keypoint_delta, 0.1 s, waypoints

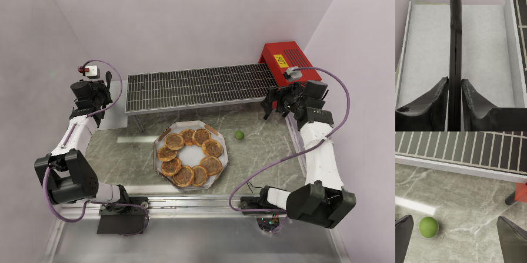R 313 562 490, -29 44 85, 95 1 31, 80. L -408 606 567, -14 31 94, 99 0 15, 14. Camera 856, 1 86 51, 100 -1 0

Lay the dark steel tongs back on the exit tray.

R500501500495498498503499502 L499517500487498499516498504
